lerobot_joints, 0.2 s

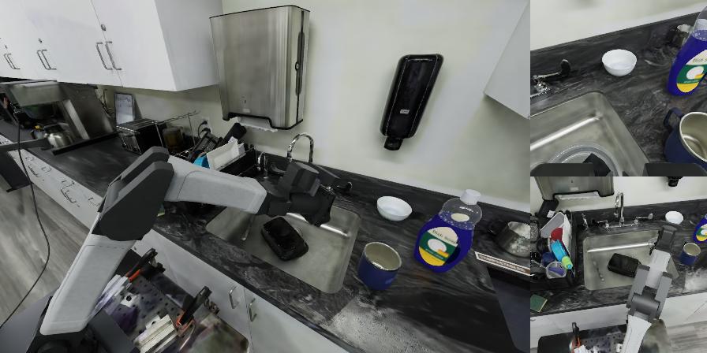R joints -30 131 98 5 0 0, 540 -317 296, 76 -45 -46, -50 -86 1, 8. Camera 73 -404 721, 72 46 -52, 52 -85 -3
{"j1.pos": -30.3, "j2.pos": 130.6, "j3.pos": 98.2, "j4.pos": 4.8, "j5.pos": 0.3, "j6.pos": -0.5, "grip.pos": 11}

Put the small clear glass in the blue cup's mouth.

{"j1.pos": -33.5, "j2.pos": 126.8, "j3.pos": 96.3, "j4.pos": 4.7, "j5.pos": 0.1, "j6.pos": -0.3, "grip.pos": 0}
